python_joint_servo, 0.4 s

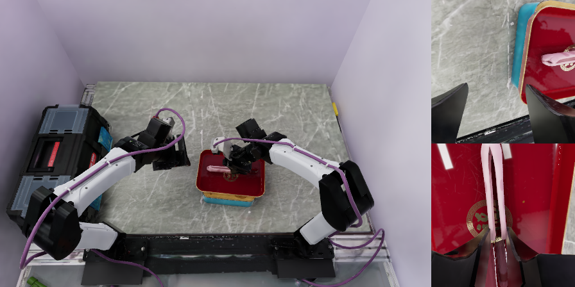R joints 33 90 59 -34 -24 -43, 256 -79 95, 9 56 -83, 99 -14 2, 18. L joints -31 77 55 -35 4 -36, 255 110 140, 43 -36 -83, -3 -92 38, 70. Camera -172 13 979, 52 -3 -86, -1 -100 3
right.servo_j([0.582, 1.571, 1.024, -0.593, -0.424, -0.757])
right.gripper.move(0.018)
left.servo_j([-0.542, 1.338, 0.960, -0.607, 0.076, -0.631])
left.gripper.move(0.070)

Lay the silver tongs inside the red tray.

right.servo_j([0.582, 1.572, 1.013, -0.602, -0.458, -0.764])
right.gripper.move(0.000)
